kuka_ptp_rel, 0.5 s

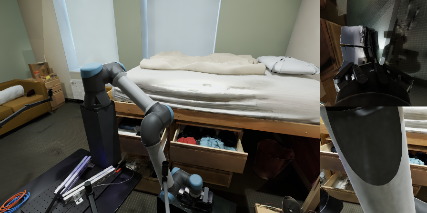R joints -276 31 38 -155 -75 -14, 138 -613 -652, 26 3 -97, -96 -14 -26, 4. Camera -632 -750 413, 80 42 -42, 46 -89 0

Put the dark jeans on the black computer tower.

PTP_REL {A1 0.06, A2 -0.01, A3 0.13, A4 -0.10, A5 0.04, A6 0.04}
GRIP(0.4)
